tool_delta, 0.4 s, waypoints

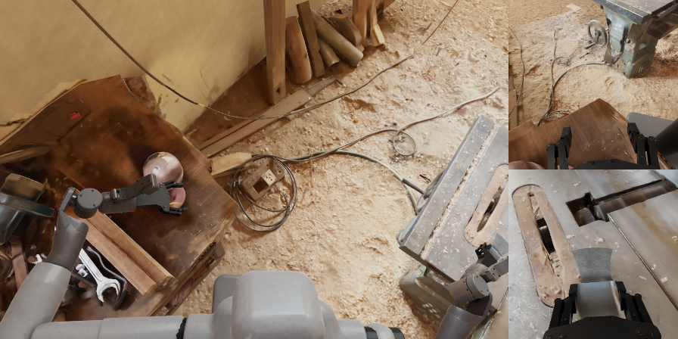R 774 1138 157, 73 53 44, 52 0 -86, 47. L -202 1005 302, 85 49 22, 27 -3 -96, 71. Camera 1215, 1 93 36, 100 -1 0

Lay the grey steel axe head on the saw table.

R484499511500500499455 L500500500501500500501
